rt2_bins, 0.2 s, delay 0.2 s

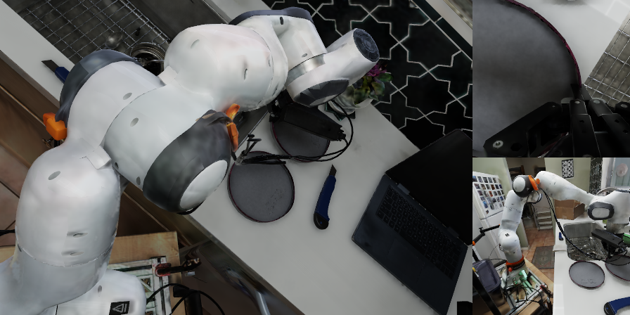R 500 382 39, -3 1 -100, -95 30 3, 3. Camera 1 0 856, 40 29 -87, 92 -12 38

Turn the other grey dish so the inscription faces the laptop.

0 134 136 128 129 129 99 255
